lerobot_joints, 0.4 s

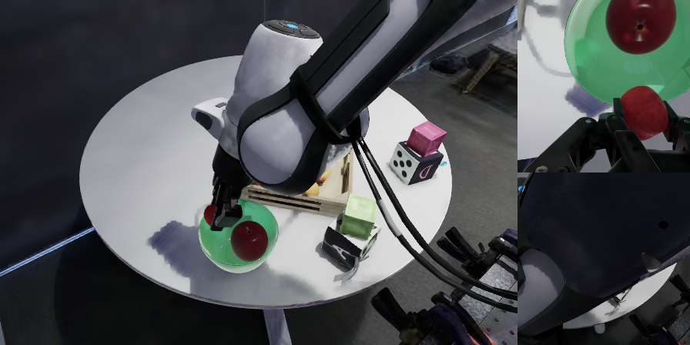R joints 6 28 22 -125 11 167 -48, 542 308 129, 14 29 -95, -89 46 1, 39. Camera 202 473 613, 56 -43 -71, -60 -80 1
{"j1.pos": 5.9, "j2.pos": 28.1, "j3.pos": 21.8, "j4.pos": -125.1, "j5.pos": 10.5, "j6.pos": 166.7, "j7.pos": -47.9, "grip.pos": 45}

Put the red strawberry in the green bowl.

{"j1.pos": 6.2, "j2.pos": 29.7, "j3.pos": 21.8, "j4.pos": -125.7, "j5.pos": 11.2, "j6.pos": 170.4, "j7.pos": -47.3, "grip.pos": 0}
